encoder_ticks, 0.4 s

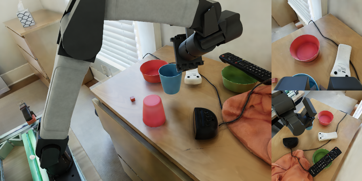R joints -11 124 104 -62 -51 -71, 446 21 107, 23 75 -62, 91 -39 -12, 6. Camera 97 -365 460, 33 71 -63, 84 -53 -16
1923,3460,3233,1341,1468,1239,6

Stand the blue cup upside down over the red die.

1922,3453,3236,1339,1462,1239,2
